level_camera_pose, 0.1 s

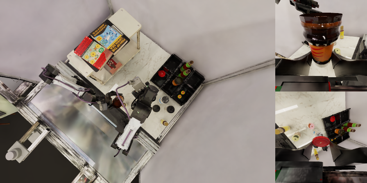R 57 714 82, 2 83 56, 81 -35 48, 66. L -126 777 44, 100 -9 -3, 0 34 -94, 64. Camera 1024, -1 99 13, 100 1 0
R514678271502583556581465548066 L469694261600491497500534406064

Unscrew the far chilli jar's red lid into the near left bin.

R526690286499584554575464556050 L470697254599486499500507400046
